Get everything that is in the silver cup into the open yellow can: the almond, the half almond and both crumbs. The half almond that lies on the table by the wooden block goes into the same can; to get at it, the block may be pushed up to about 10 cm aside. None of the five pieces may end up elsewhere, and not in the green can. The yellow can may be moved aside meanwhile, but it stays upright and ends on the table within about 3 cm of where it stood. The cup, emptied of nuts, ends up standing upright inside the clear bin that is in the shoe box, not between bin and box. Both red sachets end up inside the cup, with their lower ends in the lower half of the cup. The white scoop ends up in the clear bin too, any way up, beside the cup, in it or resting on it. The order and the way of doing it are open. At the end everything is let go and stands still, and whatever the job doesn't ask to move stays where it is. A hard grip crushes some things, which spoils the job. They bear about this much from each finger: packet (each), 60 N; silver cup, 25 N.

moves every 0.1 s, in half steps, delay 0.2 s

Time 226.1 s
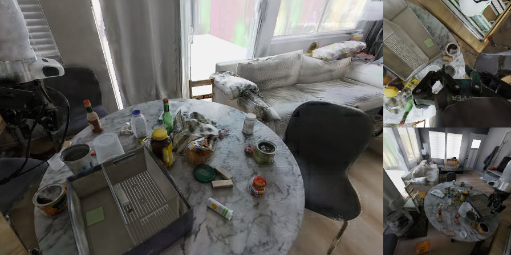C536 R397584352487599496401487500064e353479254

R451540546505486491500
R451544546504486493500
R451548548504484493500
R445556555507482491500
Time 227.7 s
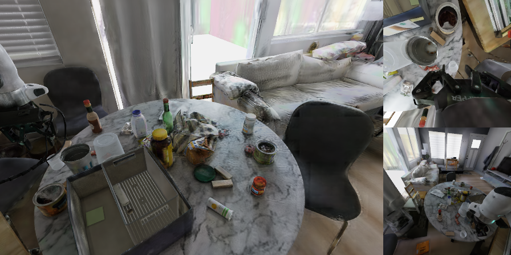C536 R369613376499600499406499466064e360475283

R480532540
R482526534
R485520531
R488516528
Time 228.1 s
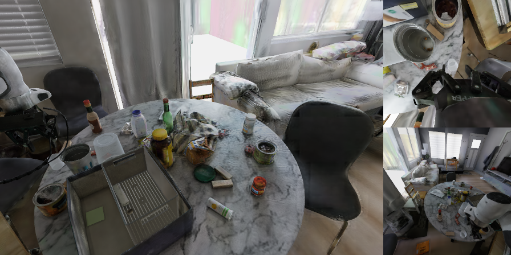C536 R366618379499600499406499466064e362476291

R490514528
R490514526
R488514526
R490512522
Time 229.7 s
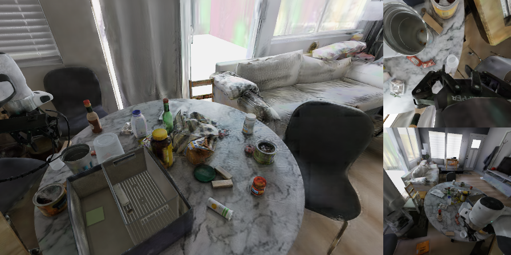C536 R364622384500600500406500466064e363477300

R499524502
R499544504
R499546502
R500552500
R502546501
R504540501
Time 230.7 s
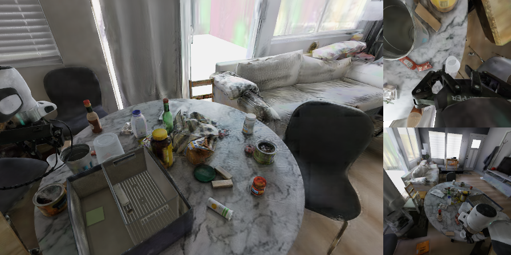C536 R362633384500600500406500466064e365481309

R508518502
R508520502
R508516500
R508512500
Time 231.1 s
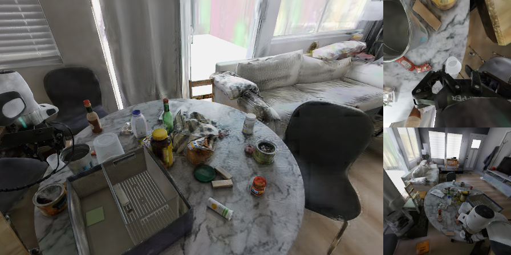C536 R363636385500600500406500466064e365482311

R508506500
R508502502
R506500502
R506500500
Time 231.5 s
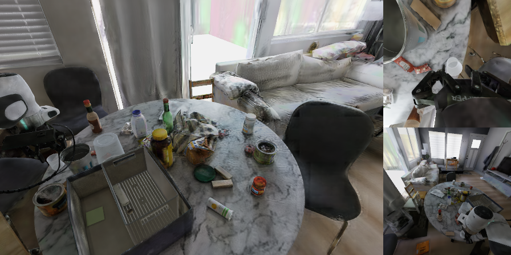C536 R363637385499600500406499466064e366483313

R506500500
hold
hold
hold
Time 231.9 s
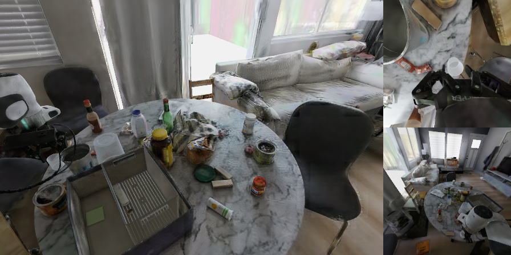C536 R364637385500600500406500466064e366483313

hold
hold
hold
hold
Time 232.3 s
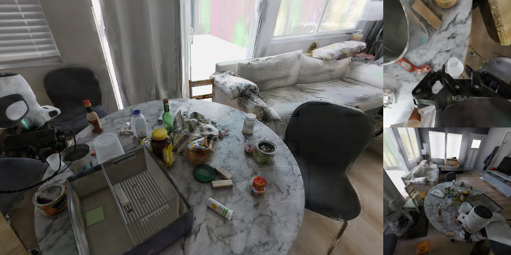C536 R364637385500600500406500466064e366483313

R500502500500500500460
R498502499500500500460
R498502499500500500460
R500500500500500500460
R501488498500500500460
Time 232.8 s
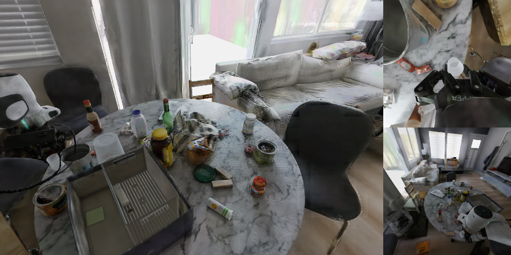C536 R364638385500600500406500466046e366483313

R501478498500500500460
R501450498500500500460
R501422498
R516386480500506500490
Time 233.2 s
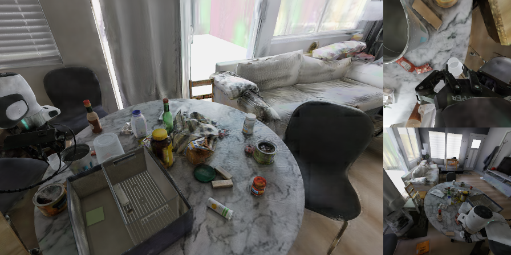C536 R364637385500600500406500466046e365482311

R530358461500514500490
R548346441499526502490
R562346422499536502490
R548390428499528502490
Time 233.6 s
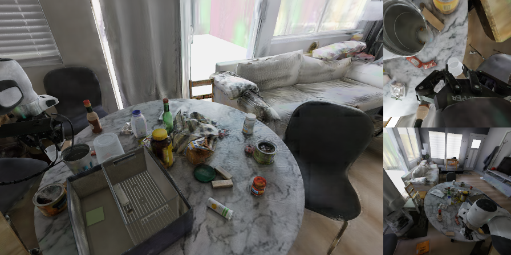C536 R367622386500600500404501473046e363478299

R551400423499534502490
R556406422499542502490
R569404420498550501490
R580400419499554502490
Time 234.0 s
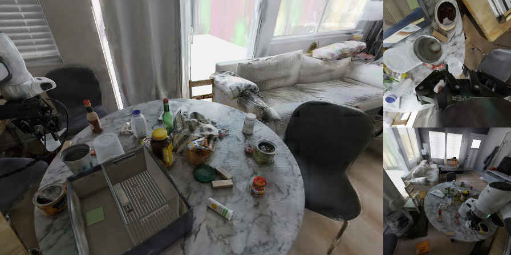C536 R377605379501600500401501489046e360475281

R584408418499556502490
R585416420501556502490
R582434426499552502490
R578448433499548502490
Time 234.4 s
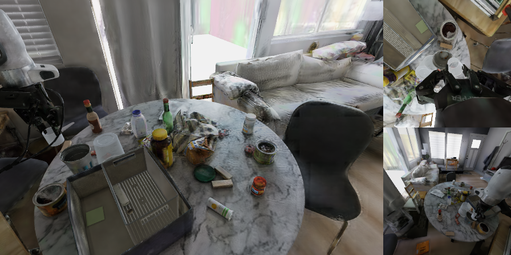C536 R391592371501600500401501517046e357475268

R562462443498540501490
R565470448498538499490
R571474450496540499490
R565478454496536501490
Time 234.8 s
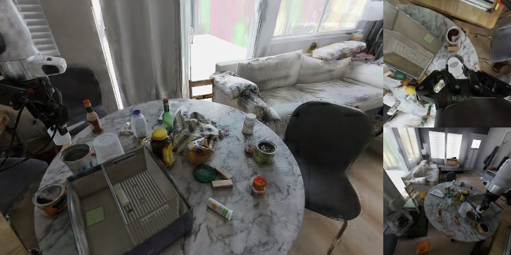C536 R403586363500600501408499539046e353476262

R570484453496536501490
R573490455498538501490
R568494459496534501490
R572504460496536501490
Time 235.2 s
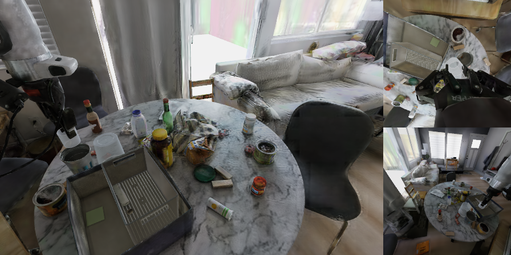C536 R414584358501600502417500556046e352477262

R577514464495538503490
R571518470495536503490
R577526472498536501490
R579534473498538499490
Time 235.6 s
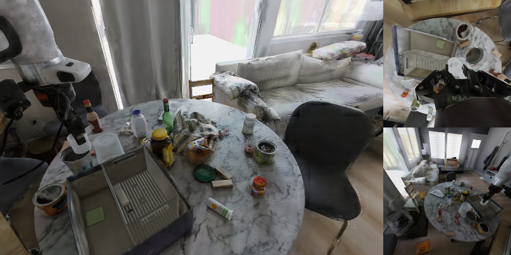C536 R425585352500600501429499571046e353476265

R574534475498534499490
R574542475498536501490
R576546476498536501490
R573548477498536501490
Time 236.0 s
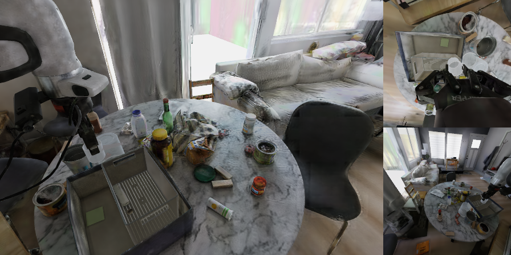C536 R435590348500600501443499583046e358475270

R573556477498536501490
R571560477498536501490
R571564477498536501490
R569570478498536501490
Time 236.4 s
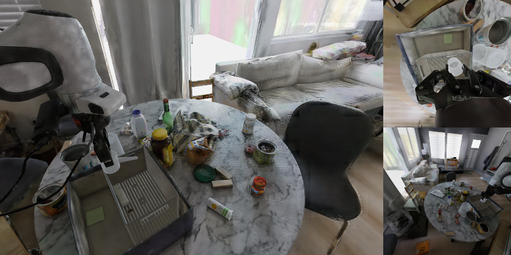C536 R446598344501600501460500592046e365475277

R566574480499534502490
R564576481499534502490
R547558489501526502490
R542562491501522502490
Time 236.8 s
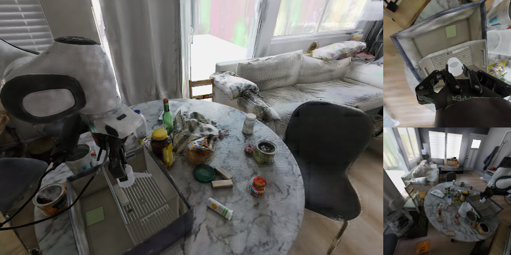C536 R456608340501600499476501597046e373476285

R539568495501522502490
R538576492501522502490
R531564494501518504490
R520562497501512504490
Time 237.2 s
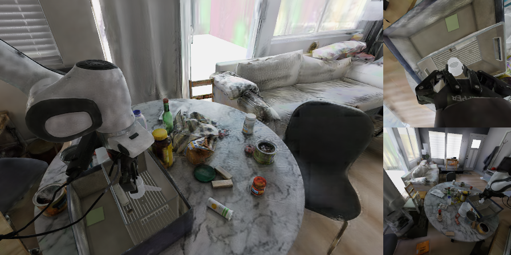C536 R461618338502600499486501599046e381478292

R512556501503508503490
R507552504503504503490
R503546505
R500538506
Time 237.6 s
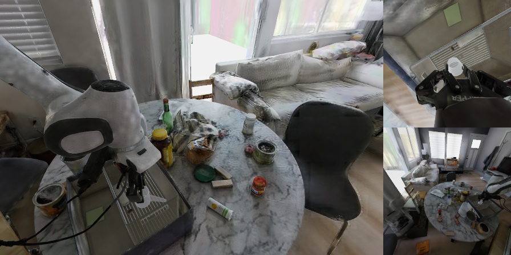C536 R464627337501600498491502600046e388481297

R500530506
R500524506
R500522506
R500520506
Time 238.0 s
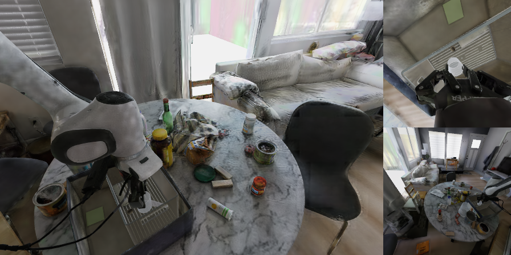C536 R464632336501600498492502600046e391484301

R498520506
R498518506
R498514506503500503514
R500510506503500503514
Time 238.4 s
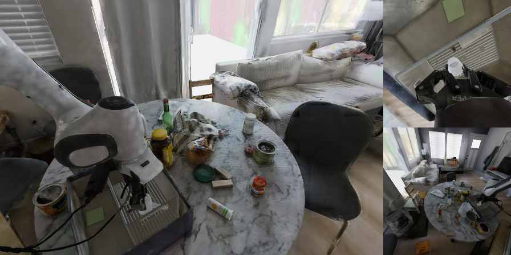C536 R464635337501600498492502600046e393485302

R500504506504500501514
R498502506506500502509
R496502505
R495502503
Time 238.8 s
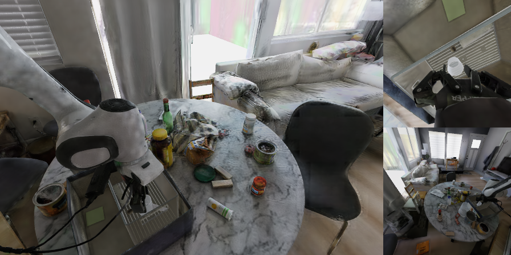C536 R464636337501600498492502600060e394485303

hold
hold
hold
hold
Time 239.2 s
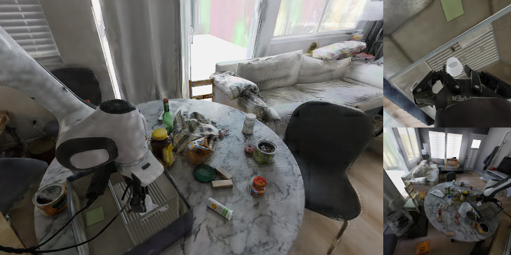C536 R464636337500600500492500600060e394485303

hold
hold
R493466504500498500500
R490434507
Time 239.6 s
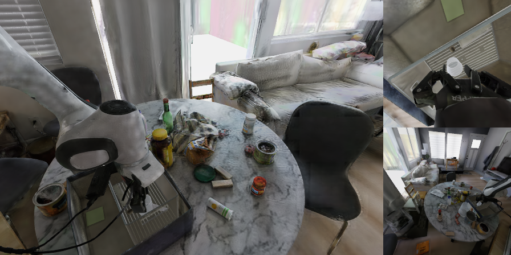C536 R464636337500600500491500600060e393485302

R462400524498486501500
R431374536498474501500
R403366547495466511500
R383370545493462519500
R384392535491464523500
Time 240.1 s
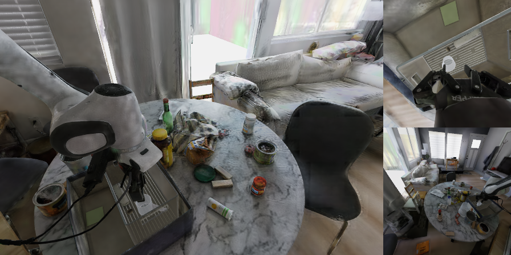C536 R460623344499600501481499598060e386481297

R397412525490466522500
R411430520490470522500
R440452512491480516500
R439462518489488518500
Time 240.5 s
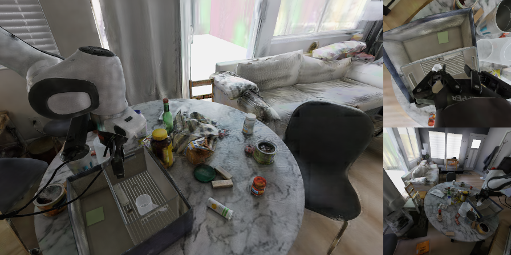C536 R443610351488599496463499593060e376477291

R429468523488492521500
R416466532486494525500
R434470527490498520500
R433478529489500518500
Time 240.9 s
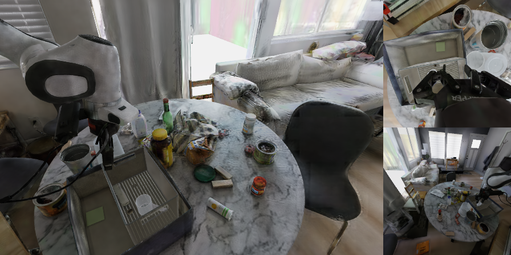C536 R433606354479597491458499591060e374476290

R427486529486502519500
R417492534485504523500
R435494531486504519500
R436502534485504516500
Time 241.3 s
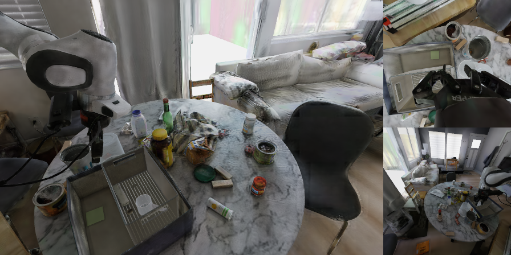C536 R422604359470595488456497590060e373477292

R434506535484504518500
R426508539484504518500
R439506532485504516500
R447506531487504511500
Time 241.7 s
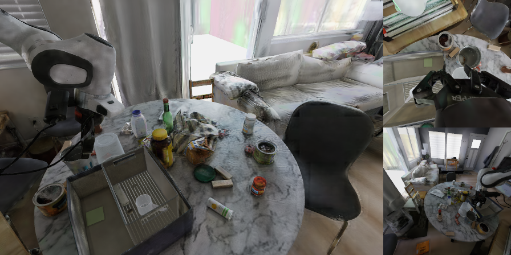C536 R412606364462591485456497590060e375478296

R457506527487504509500
R462504524488504507500
R465502521490504505500
R470500518491504504500
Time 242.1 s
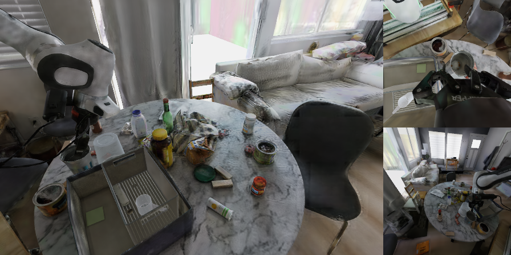C536 R404608368457589482456497590060e376479300

R475498514491506504500
R480496513491506502500
R482496512491504502500
R482496512491504502500
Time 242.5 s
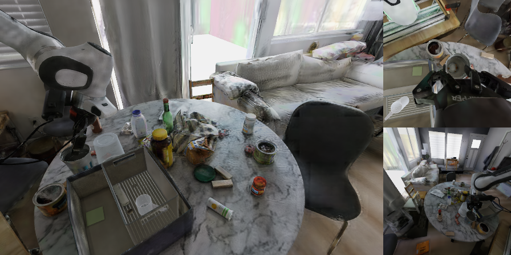C536 R400610371456588481456497590060e376479302

R482498512491504502500
R485496508491504502500
R490496505492504500500
R494494505492504500500
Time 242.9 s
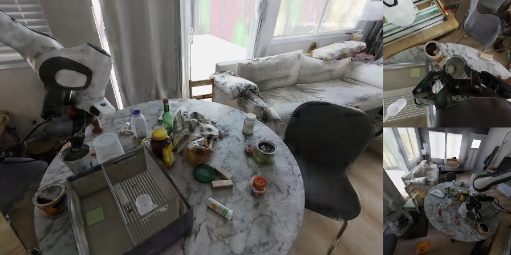C536 R398610372455587481456497590060e377480303

R495492503492504500500
R497492503492504500500
R498492501492504500500
R498494501494504500500
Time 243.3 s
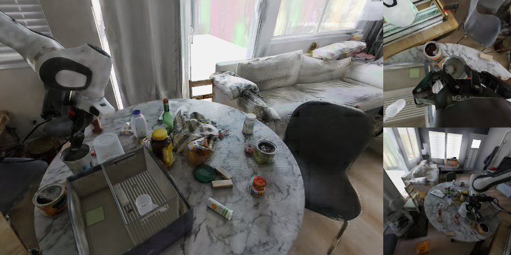C536 R398610372455587480456497590060e377480303

R501496498
R503498497
R504498495
R504500495
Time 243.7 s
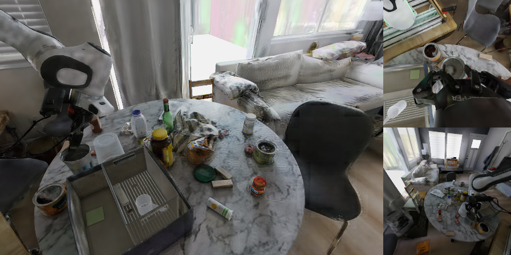C536 R397609373454586479458499591060e377480304

R503500497
hold
hold
hold
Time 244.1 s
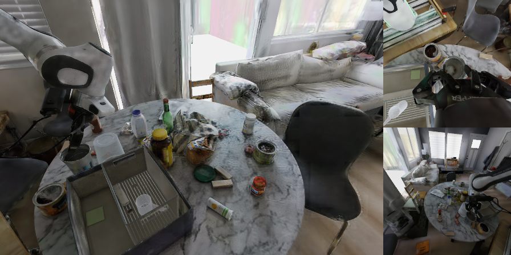C536 R397609373454586479458500591060e377480304

R501506498
R498512499
R498514499
R498520501
R499522502
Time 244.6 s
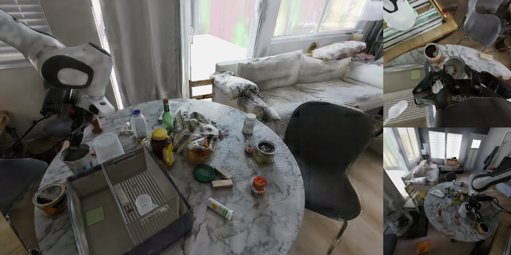C536 R397610372454586478458500591060e377480304

R501522504
R503524505
R502526507
R502524507
